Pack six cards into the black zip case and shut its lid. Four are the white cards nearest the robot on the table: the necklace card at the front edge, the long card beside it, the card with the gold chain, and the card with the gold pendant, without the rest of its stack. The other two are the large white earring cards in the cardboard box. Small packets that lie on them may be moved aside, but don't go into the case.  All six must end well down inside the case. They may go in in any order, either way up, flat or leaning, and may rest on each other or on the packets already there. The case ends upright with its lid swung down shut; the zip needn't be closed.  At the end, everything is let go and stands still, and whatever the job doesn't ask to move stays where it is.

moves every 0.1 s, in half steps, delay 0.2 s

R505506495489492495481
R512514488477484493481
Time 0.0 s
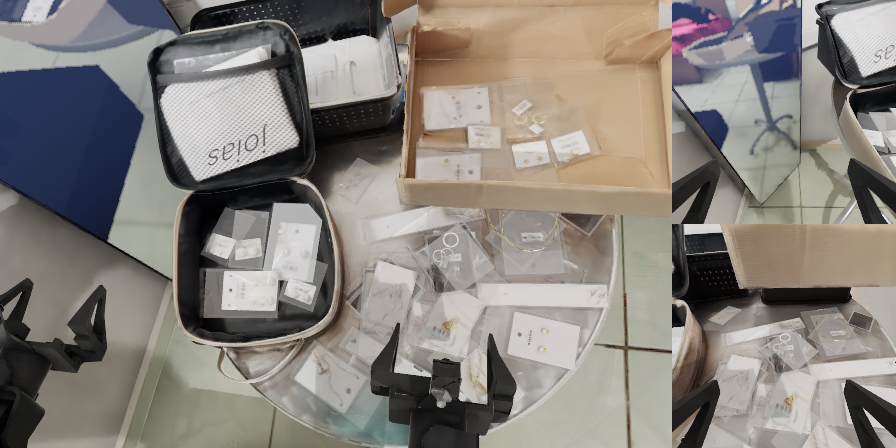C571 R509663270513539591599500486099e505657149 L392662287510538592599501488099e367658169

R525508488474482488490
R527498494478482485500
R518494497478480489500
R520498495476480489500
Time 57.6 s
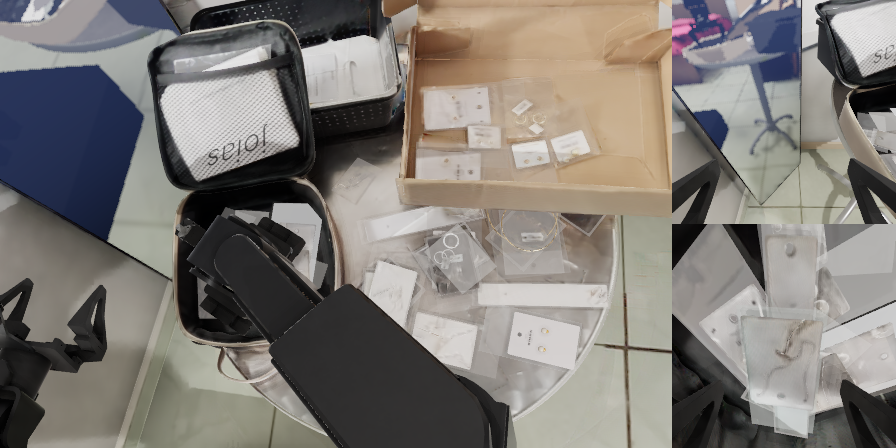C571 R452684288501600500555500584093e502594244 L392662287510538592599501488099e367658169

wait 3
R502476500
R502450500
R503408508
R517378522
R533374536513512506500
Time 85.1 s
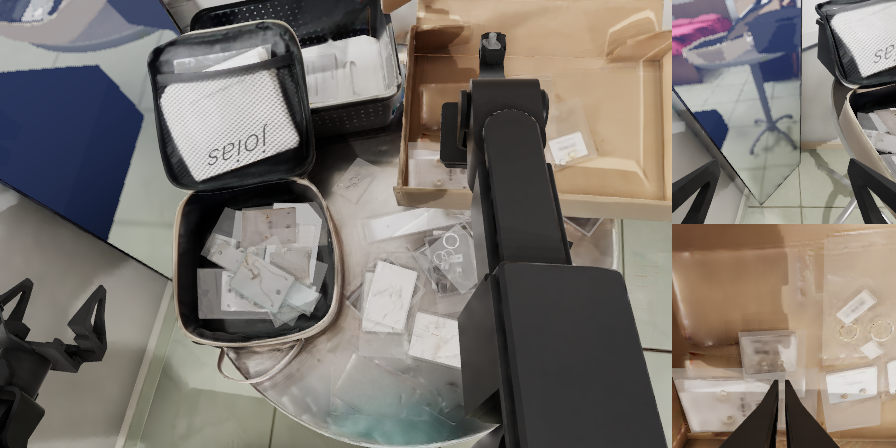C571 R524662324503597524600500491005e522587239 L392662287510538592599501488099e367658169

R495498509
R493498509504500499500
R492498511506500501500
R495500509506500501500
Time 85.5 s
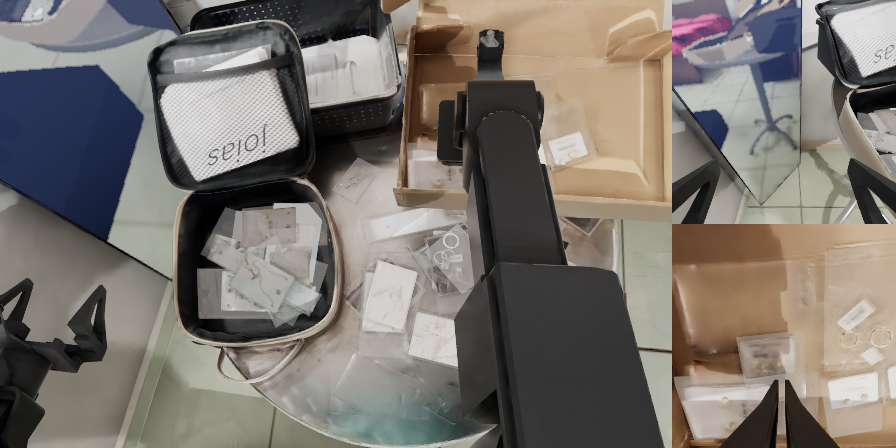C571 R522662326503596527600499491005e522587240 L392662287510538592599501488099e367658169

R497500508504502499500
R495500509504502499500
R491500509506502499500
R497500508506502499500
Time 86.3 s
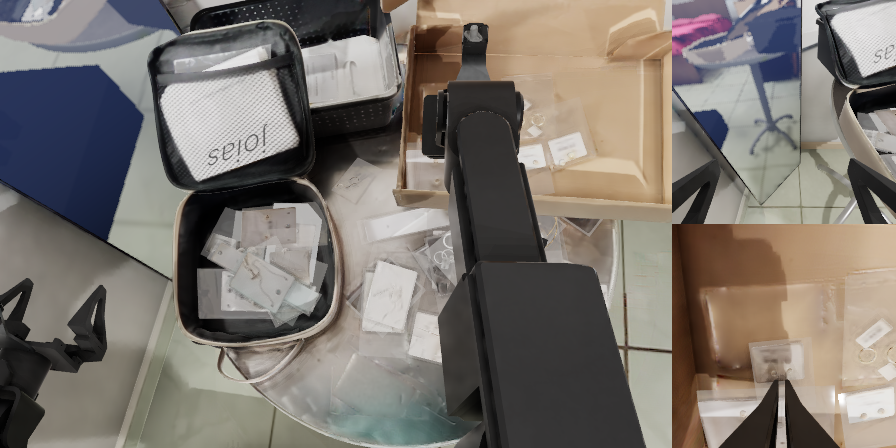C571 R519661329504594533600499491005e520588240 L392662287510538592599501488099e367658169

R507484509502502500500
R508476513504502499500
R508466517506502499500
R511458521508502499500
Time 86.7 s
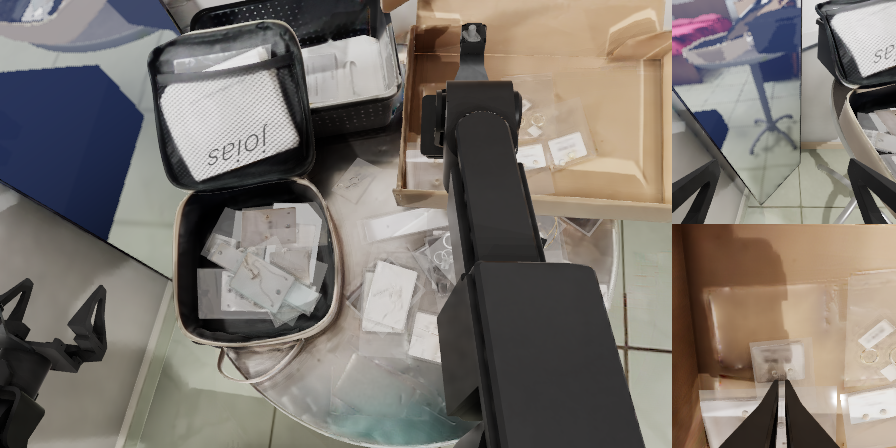C571 R519661329503594533600499491005e520588240 L392662287510538592599501488099e367658169

R503460510498502500500
R490464497488502502500
R479470493486502502500
R473476492486500502500
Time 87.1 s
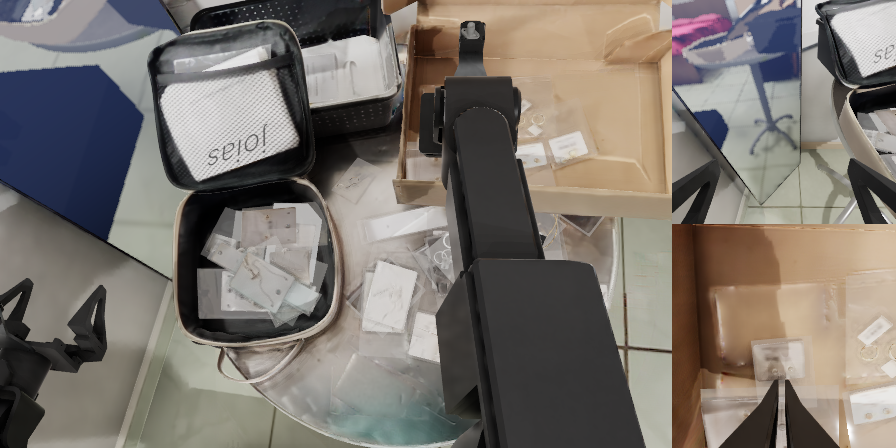C571 R518660328503596528600499491005e519587241 L392662287510538592599501488099e367658169

R475474491486500502500
R475474491486500502500
R473474492486500502500
R477474495488500502500
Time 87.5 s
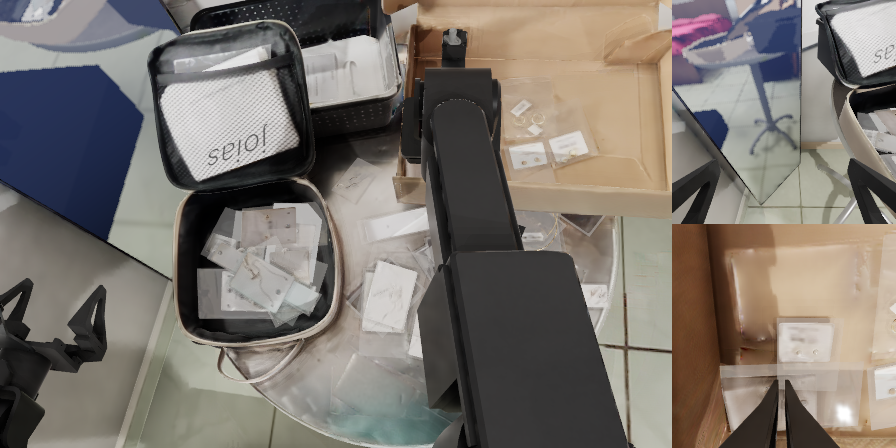C571 R512660323502599514600500491005e517586242 L392662287510538592599501488099e367658169

R488472502494502501500
R503480510502504500500
R514488512506504499500
R514488510
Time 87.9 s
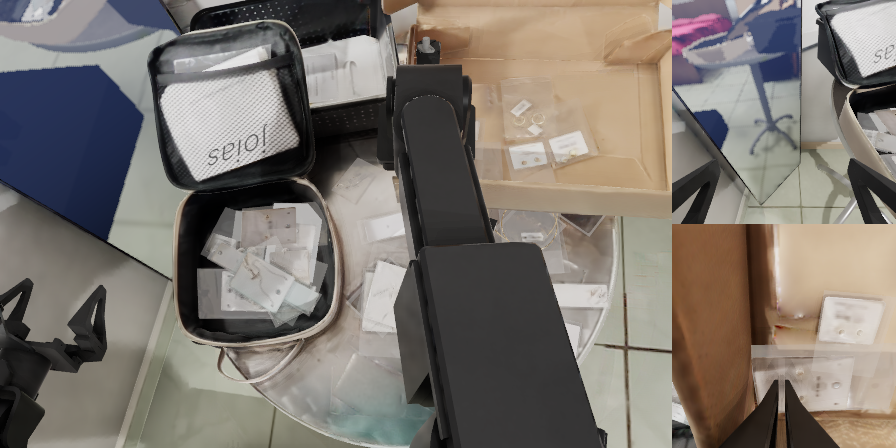C571 R506661320501600507600500492005e514586243 L392662287510538592599501488099e367658169

R513492508
R513496508506502499500
R513500506506504499500
R514504500
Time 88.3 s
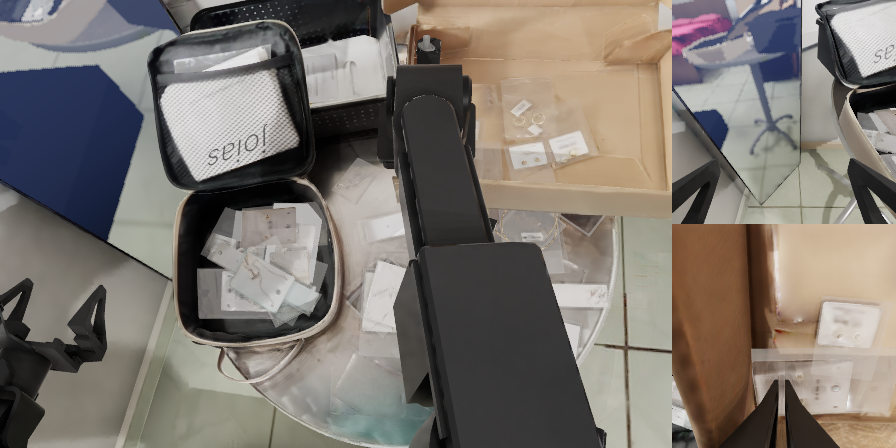C571 R507660321501600510600500492005e514586243 L392662287510538592599501488099e367658169

R514508498
R516506498
R518502499
R518502499
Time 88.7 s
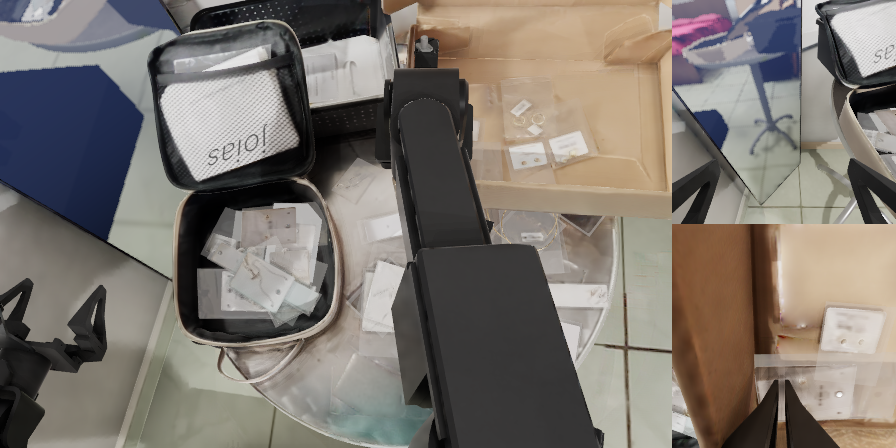C571 R506661322501599511600500492005e514587243 L392662287510538592599501488099e367658169

R518502499
R518502499
R518502499
R512502498
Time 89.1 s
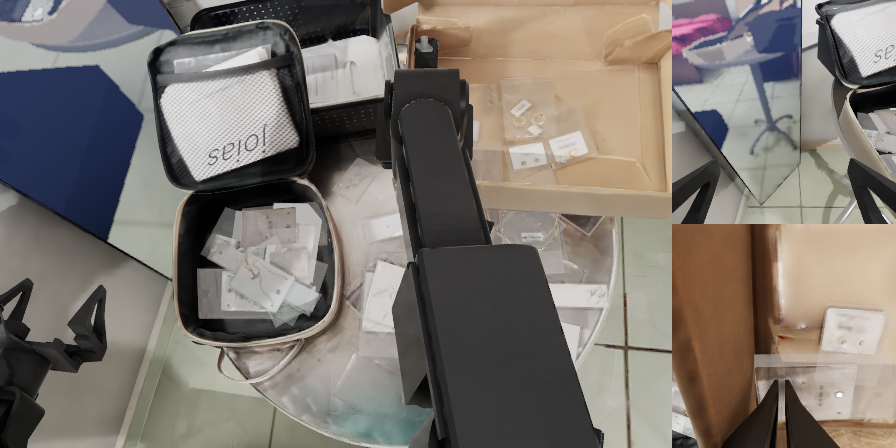C571 R507662322501599511600500492005e514587243 L392662287510538592599501488099e367658169

R508500499
R506500499
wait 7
R508500499
R512500500502500500500
R518500499
R520502497
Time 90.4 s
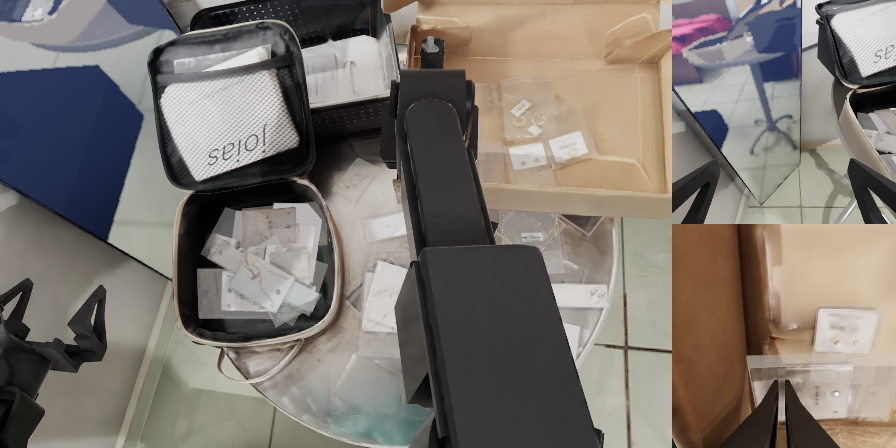C571 R508662322501599511600500491005e514587243 L392662287510538592599501488099e367658169

R516502496
R516502496
R518502497
R516502498
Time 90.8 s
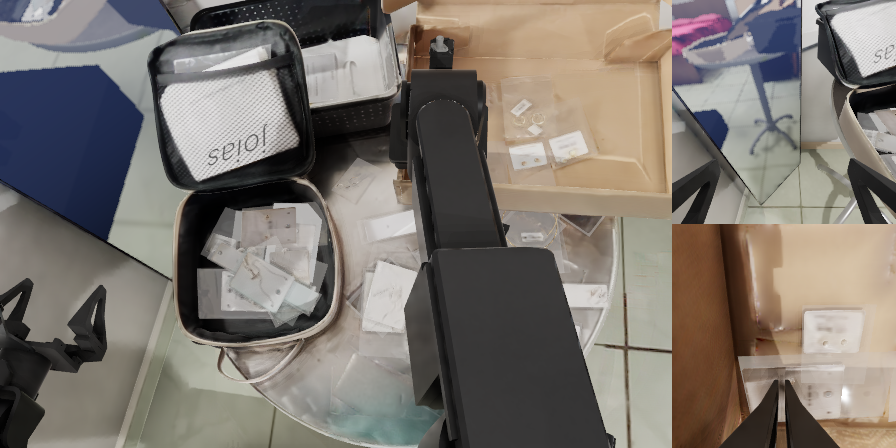C571 R511662322501599512600500491005e515587242 L392662287510538592599501488099e367658169

R516502498
R518500497502500500500
R522500497
R523502495
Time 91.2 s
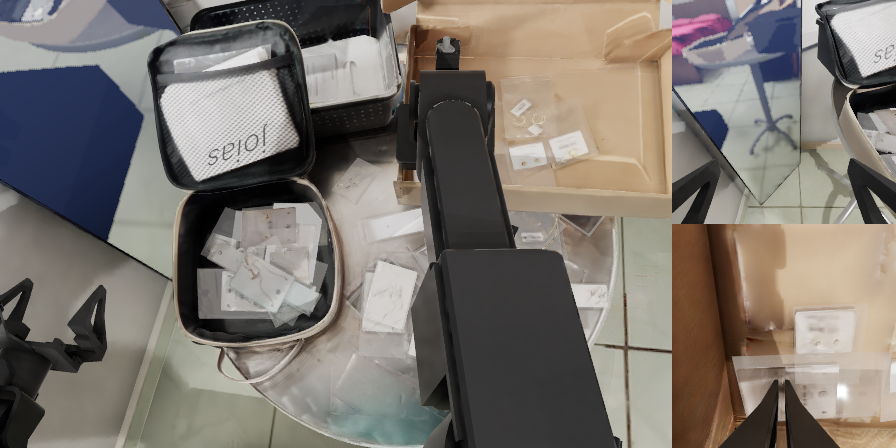C571 R512662322501599512600500491005e516587242 L392662287510538592599501488099e367658169

R512502496
R508502499
R512502498502500500500
R516502498
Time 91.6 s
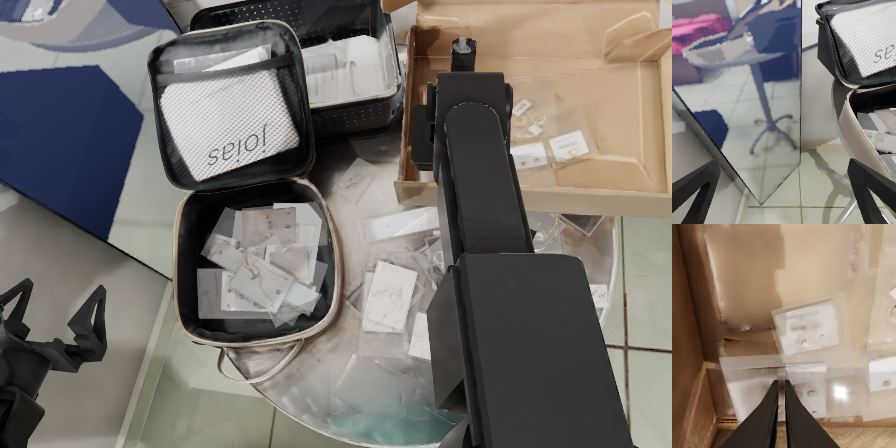C571 R516662321501599513600500492005e518587241 L392662287510538592599501488099e367658169

R518502495
R514502496
R506502499
R502500498
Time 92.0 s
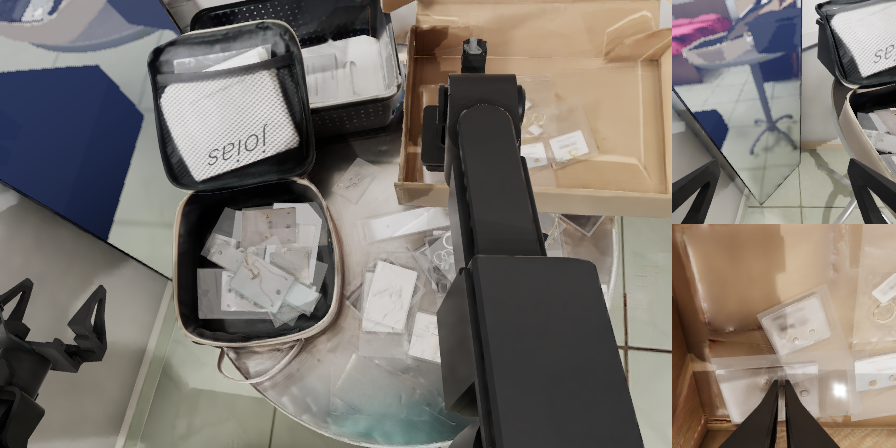C571 R519662321502599514600500491005e520587241 L392662287510538592599501488099e367658169

hold
hold
hold
hold
